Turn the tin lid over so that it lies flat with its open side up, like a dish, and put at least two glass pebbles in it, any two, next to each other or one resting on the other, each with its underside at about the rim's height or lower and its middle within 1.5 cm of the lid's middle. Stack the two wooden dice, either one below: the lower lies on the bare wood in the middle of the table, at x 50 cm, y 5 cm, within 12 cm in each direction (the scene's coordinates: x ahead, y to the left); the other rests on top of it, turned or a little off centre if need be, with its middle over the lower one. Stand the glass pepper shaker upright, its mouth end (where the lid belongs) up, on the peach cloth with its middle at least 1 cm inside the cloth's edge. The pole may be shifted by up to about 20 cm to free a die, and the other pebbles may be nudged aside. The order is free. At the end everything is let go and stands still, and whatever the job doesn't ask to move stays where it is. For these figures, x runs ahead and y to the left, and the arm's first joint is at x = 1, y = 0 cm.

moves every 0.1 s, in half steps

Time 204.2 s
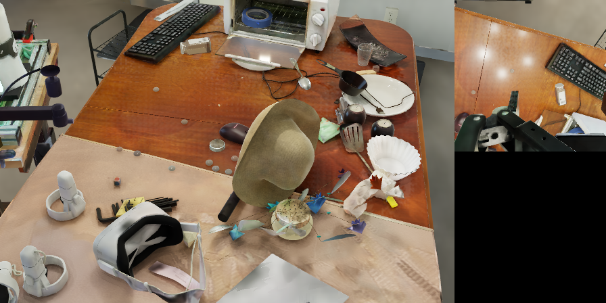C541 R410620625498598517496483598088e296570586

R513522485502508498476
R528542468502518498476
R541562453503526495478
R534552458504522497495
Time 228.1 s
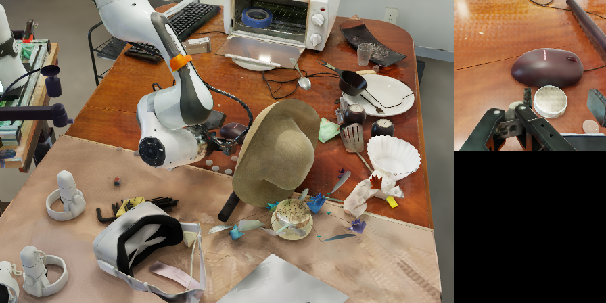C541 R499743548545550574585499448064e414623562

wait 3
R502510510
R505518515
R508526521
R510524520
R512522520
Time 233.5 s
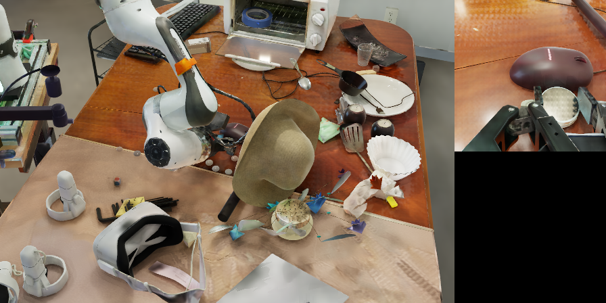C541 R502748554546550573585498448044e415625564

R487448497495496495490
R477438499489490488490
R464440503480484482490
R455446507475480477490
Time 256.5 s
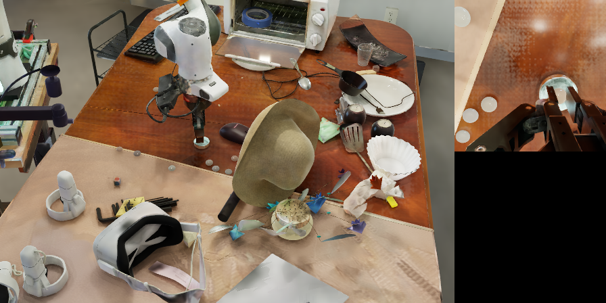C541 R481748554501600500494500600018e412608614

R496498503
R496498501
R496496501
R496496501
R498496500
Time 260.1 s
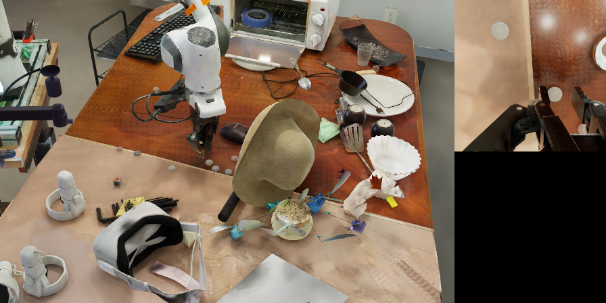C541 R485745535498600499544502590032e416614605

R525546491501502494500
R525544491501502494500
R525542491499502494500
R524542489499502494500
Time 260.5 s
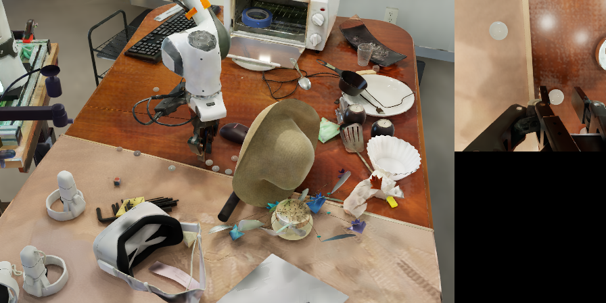C541 R485747535498600499544501590032e416615605

R523538491499502494500
R523534491499502494500
R523532491501502494500
R523528491500502492500
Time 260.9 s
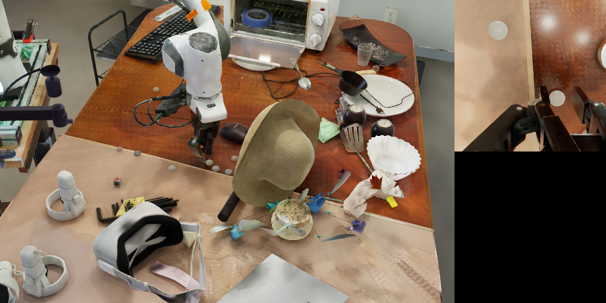C541 R485748535498600499544502590032e417616604

R523528491500502492500
R523528493500502492500
R517526492
R511520494
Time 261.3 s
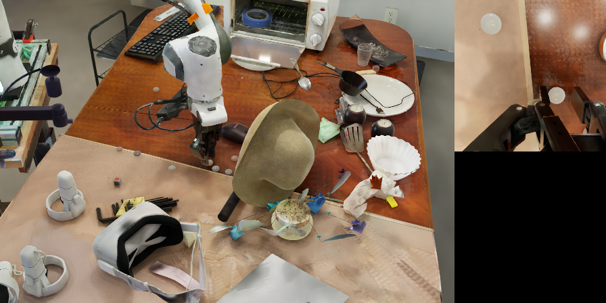C541 R487751534501600499546500589032e417618604

R507512494
R504502499
R502496502
R498494502
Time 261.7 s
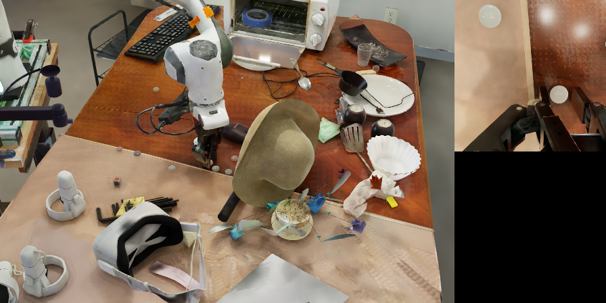C541 R488752533501600499545500589032e418620603

R496494501
R496494501
R496494501
R496494503
R496494503
R496494503
R496494503
R496494503500500502482
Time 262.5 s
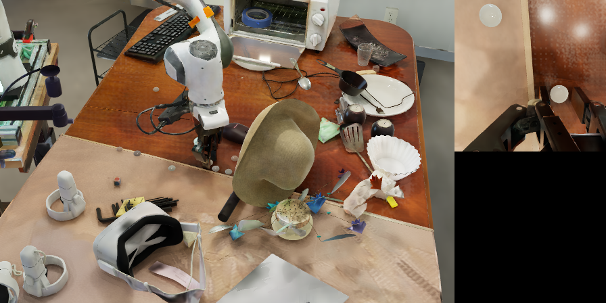C541 R488752533501600499545500589032e418620603

R496494503500500502482
R495496503500500502484
R494498501500500502495
R492498502500500502495
R492500502500500502495
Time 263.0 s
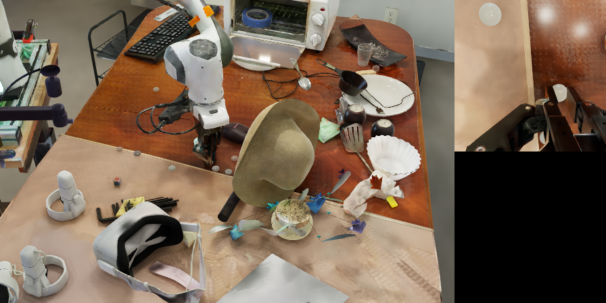C541 R488752533502600499545500589018e418620603

R495500503
R496500503
R496498503
hold
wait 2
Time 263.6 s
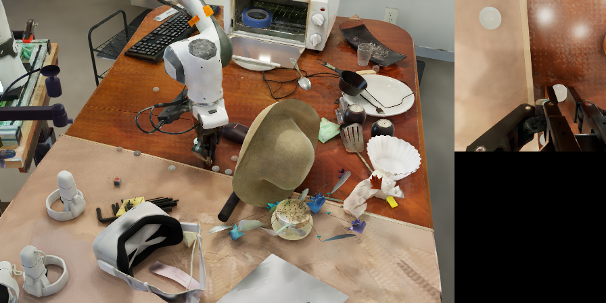C541 R488752534501600499545500589018e418619603

hold
hold
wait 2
R500502498500500500514
R500502500500500500508
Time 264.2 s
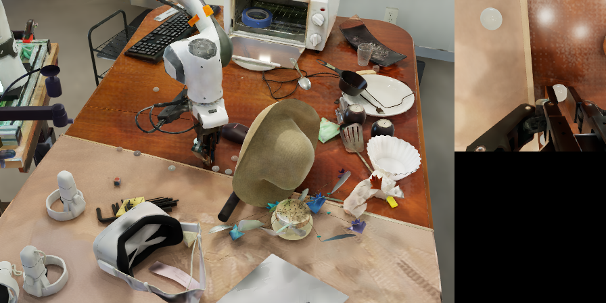C541 R487752534501600499545500589024e418619603

R500502500500500500508
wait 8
R500504500
R498506500
R498506500
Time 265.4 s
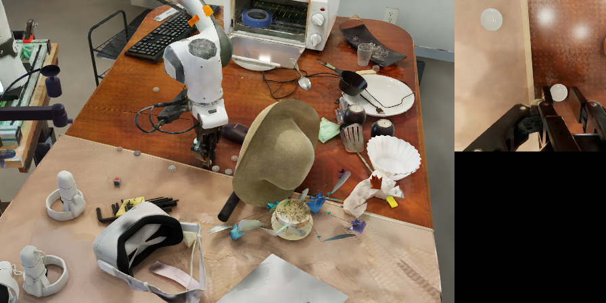C541 R487752534501600499545500589026e418619603

R500506500
R500504500500500500487
R502504500500500500487
R502504500500500500489
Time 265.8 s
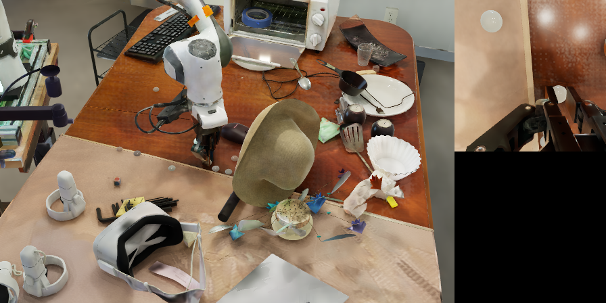C541 R487752534501600499545500589018e418619603

hold
hold
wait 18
R500502500498500500514
R500502500498500500509
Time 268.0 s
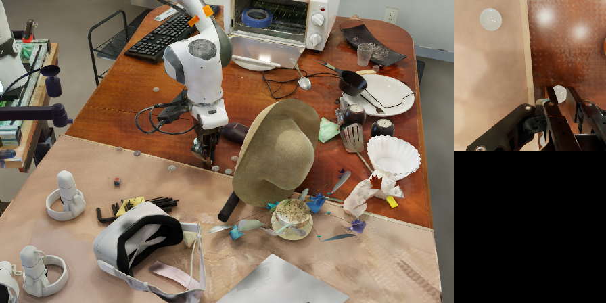C541 R487752534501600500545500589024e418619603

R500502500498500500509
R501498496
R501498496
R501498496
R501498496
R501498496
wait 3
R500502498
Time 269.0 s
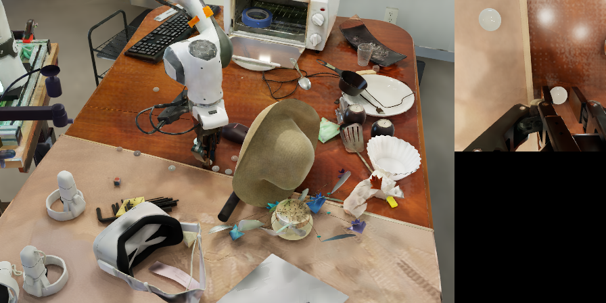C541 R487752534501600499545500590027e418620603

hold
R500506500
R500508500
R500508500
R500508500
R500508500
R500508500
R500508500
R500508500
R500508500
R500508500
R500508500
R500508500
R500508500
R500508500
R500508500
R500508500500500500486
R500508500500500500486
R498508500500500500487
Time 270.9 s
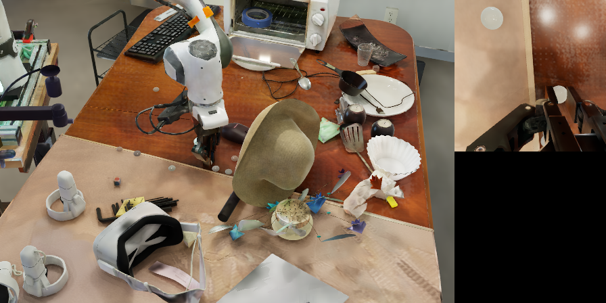C541 R487752533501600499545501589018e418620603

R498508502500500500494
R498508502500500500494
R498508502500500500494
R498508502
R498508502
R498508502
R498508502
R498508502
R498508502
R498508502
R498508502
R498508502
R498508502
R498508502
R498508502
R498508502
R498508502
R498508502
R498508502
R498508502
R498498502
R499488504
R498468509
R497450513
R492438538502498500490
R483430565
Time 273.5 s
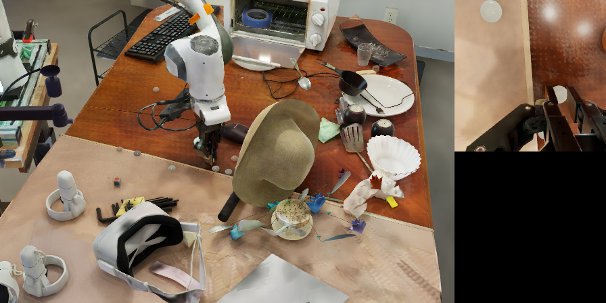C541 R489750534502600497544502590018e417619605

R474438571504498501490
R464446585507498503490
R460456584507498503490
R461462577507500503490
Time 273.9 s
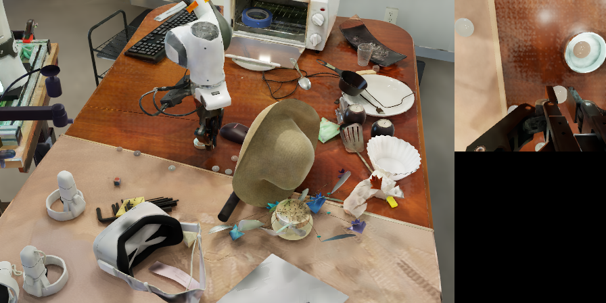C541 R488746544501600497542503591018e415615612

R464466563506500501490e471432518
R467474550e475442509
R470482541506500499490
R473488536508500498490
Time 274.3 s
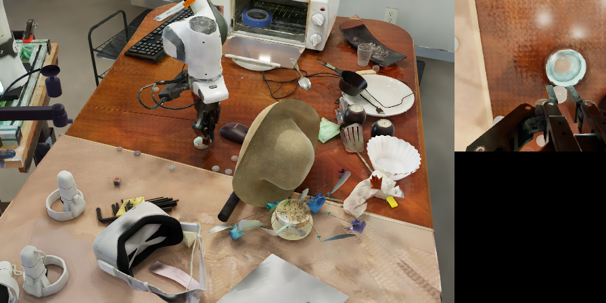C541 R487747550501600496541504591018e413613615

R474490534508500500490
R478486531508500500490
R481486526508502498490
R484488522506502499490
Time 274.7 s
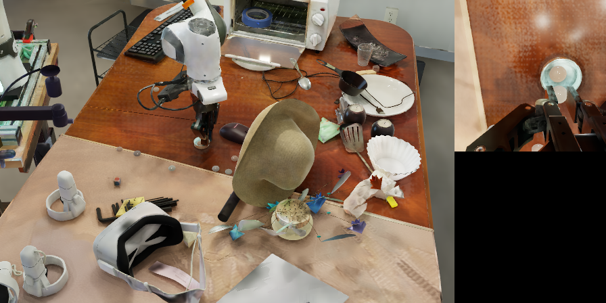C541 R486749552500600496541503591018e413614616

R484492522506502499490
R486494519506502499490
R485490517506502499490
R486488513506502499490
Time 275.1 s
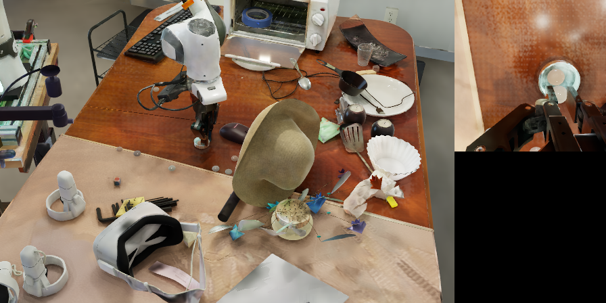C541 R485750553500600496541503591018e413614616

R486488513506502499490
R486488513506502499490
R486488513506502499490
R486488513506502499490
R486488513506502499490
R486488513506502499490
R490490512506502499490
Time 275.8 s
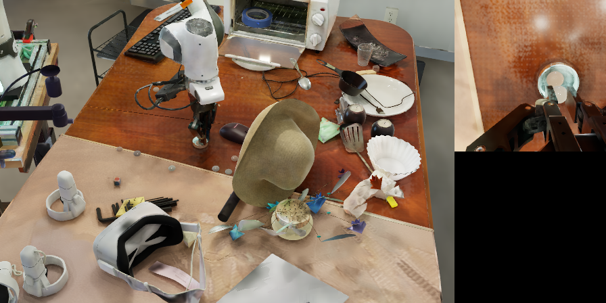C541 R484749554500600497542502591018e413612616

R497490507
R505490503
R506494499
R505498497
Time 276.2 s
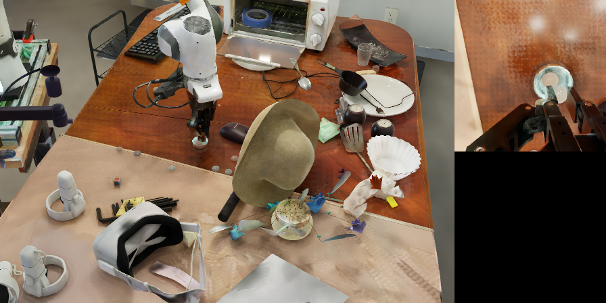C541 R483748555501600499543500590018e412610615

R502502498
R502504498
R502504498
R502504498
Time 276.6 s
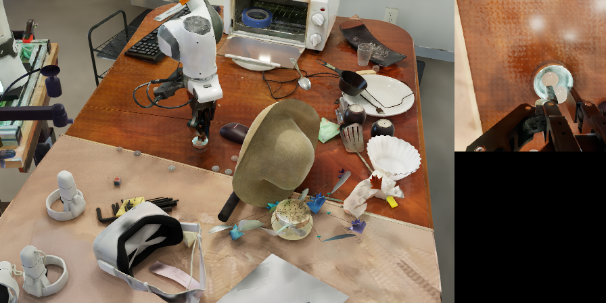C541 R483748555501600499542500591018e412610615

R502504498
R502504498
R502504498
R502504498
R502504498
R502504498
R499506496
R495508497
R497508496
R498506498
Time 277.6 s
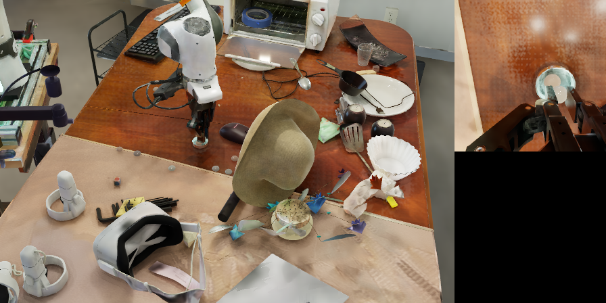C541 R483748554500600499542501591018e412610615

R500502498500500498514
R502502500500500498512
R502500500500500498512
hold
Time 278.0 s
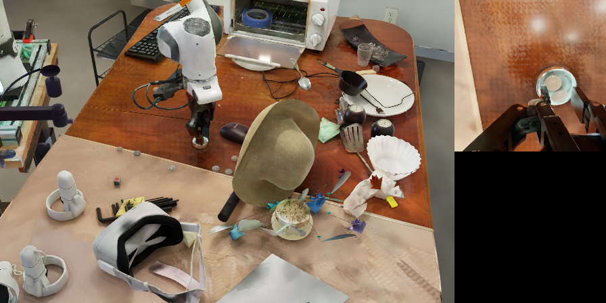C541 R483749554500600499541501591031e412610615

hold
hold
hold
hold
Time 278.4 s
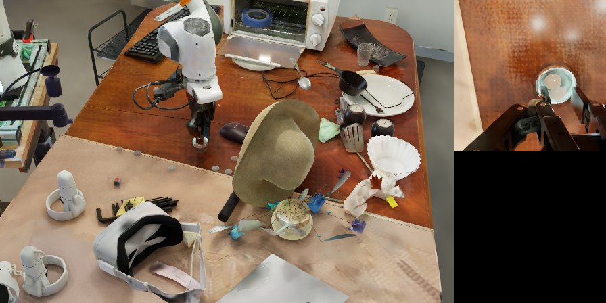C541 R483749554501600499541501591031e412610615

hold
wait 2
R499480496
R499460494500500498500
R506434470496498491513
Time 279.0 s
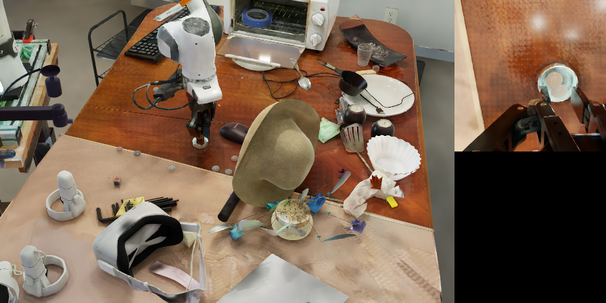C541 R484748553502600498542501591031e412610615

R510410449494498483513
R513412434493498477512
R512424428492498473500
R511440424492498473500
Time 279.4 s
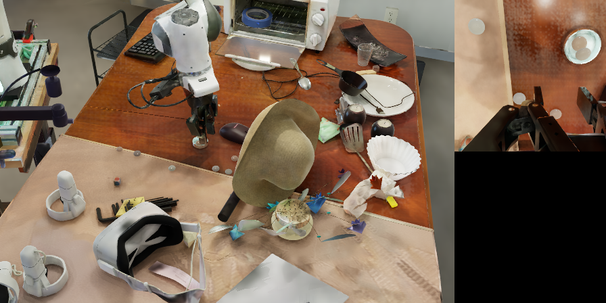C541 R487738541514599492540502591044e411605612

R506460448496500480500e491460457
R510468447496498480500e493464448
R517468445495498476500
R523462434494496471500
